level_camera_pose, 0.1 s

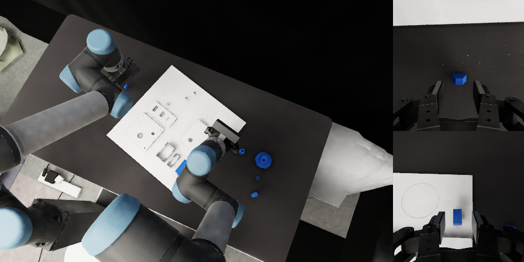R 113 1061 250, 35 82 46, 79 0 -61, 32. L -277 1070 466, 0 100 1, -66 0 -75, 35. Camera 1130, 0 97 24, 100 0 0
R528765312535582546579500439032 L431768366500600501434500425035

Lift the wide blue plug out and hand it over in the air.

R528766312535582545579500439032
